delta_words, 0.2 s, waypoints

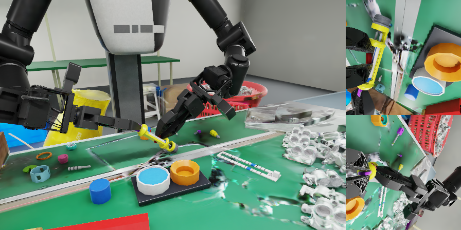R -111 244 568, 82 37 43, 55 -33 -77, 9. L -44 286 602, -71 66 -25, -42 -68 -60, 21. Camera 366, -1 34 94, 100 2 0

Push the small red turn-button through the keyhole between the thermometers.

R left 2 down 7 away 4 tipleft 1 close 9 L right 2 down 6 away 2 tipaway 7 ccw 14 tipleft 10 close 15
